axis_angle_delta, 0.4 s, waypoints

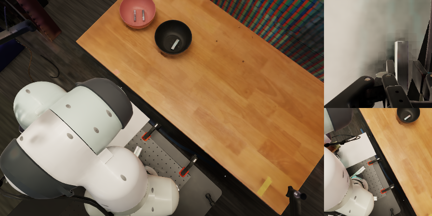R -72 279 -5, 4 -31 -95, -95 -32 7, 22. Camera 139 22 1006, 14 14 -98, 71 -71 0

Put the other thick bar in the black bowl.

position: -0.1 0.4 -0.1; rotation: -0.85 0.11 -0.51 0.1; gripper: 2.2
